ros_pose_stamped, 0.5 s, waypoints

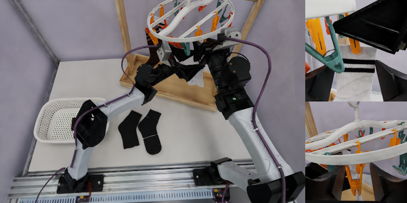R 377 -219 456, 94 20 26, 21 -98 -1, 45. L 357 -208 391, 18 -84 51, -98 -18 5, 72. Camera -126 -29 888, 52 -1 -85, -5 -100 -2
right_pose: {position: {x: 0.3769, y: -0.2185, z: 0.4558}, orientation: {x: -0.605, y: -0.062, z: -0.789, w: 0.085}}
right_gripper: {position: 0.0455}
left_pose: {position: {x: 0.3569, y: -0.2082, z: 0.3913}, orientation: {x: 0.395, y: -0.299, z: 0.658, w: 0.568}}
left_gripper: {position: 0.0719}

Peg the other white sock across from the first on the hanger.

right_pose: {position: {x: 0.3720, y: -0.2206, z: 0.4554}, orientation: {x: -0.605, y: -0.062, z: -0.789, w: 0.085}}
right_gripper: {position: 0.0518}
left_pose: {position: {x: 0.3569, y: -0.2082, z: 0.3910}, orientation: {x: 0.395, y: -0.299, z: 0.658, w: 0.568}}
left_gripper: {position: 0.0858}
